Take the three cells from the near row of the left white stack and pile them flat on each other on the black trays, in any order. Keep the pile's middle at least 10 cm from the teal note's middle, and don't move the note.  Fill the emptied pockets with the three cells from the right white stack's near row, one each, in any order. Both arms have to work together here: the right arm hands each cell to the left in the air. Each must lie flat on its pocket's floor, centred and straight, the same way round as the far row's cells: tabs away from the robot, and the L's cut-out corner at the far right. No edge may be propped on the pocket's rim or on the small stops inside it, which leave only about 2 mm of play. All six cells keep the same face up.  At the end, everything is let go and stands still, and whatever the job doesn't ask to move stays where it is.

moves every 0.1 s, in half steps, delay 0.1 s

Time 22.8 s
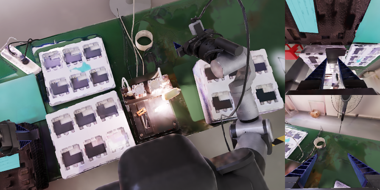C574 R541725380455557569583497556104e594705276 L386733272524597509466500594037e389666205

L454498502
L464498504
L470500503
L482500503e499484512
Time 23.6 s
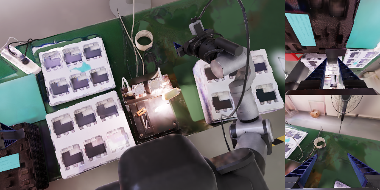C574 R541725380455557569583497556104e594705276 L374732272524597508467500594037e389664212

L488500501
L488498503
L490500502
L496500500e498488504
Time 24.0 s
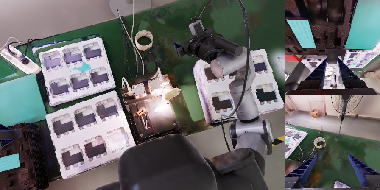C574 R541725380455557569583497556104e594705276 L371732272524597508468500595037e389664214

Le498488500
L496498498
hold
hold
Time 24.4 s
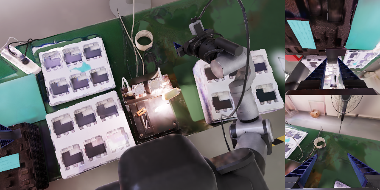C574 R541725380455557569583497556104e594705276 L370732272524597508467500595038e389663215

hold
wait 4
L494518500500504498490
L490536500502508498490
L492542498
